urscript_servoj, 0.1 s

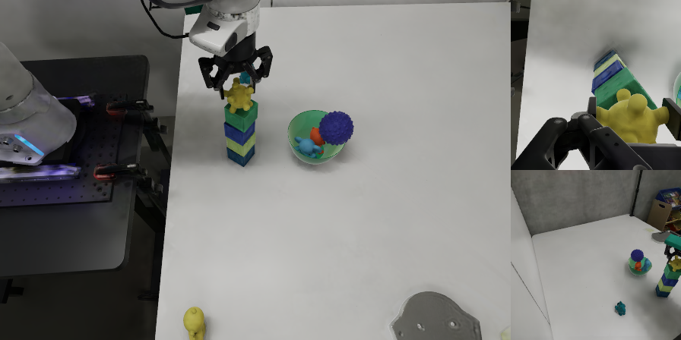R joints 13 4 -11 -146 0 148 83, 451 14 242, -2 -3 -100, 98 19 -2, 65. Camera 461 -462 789, 3 46 -89, 100 -6 0
servoj([0.2323, 0.0732, -0.1883, -2.5455, -0.0080, 2.5917, 1.4414])
rq_move(67)

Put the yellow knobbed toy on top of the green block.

servoj([0.2347, 0.0841, -0.1885, -2.5364, -0.0092, 2.5970, 1.4477])
rq_move(181)
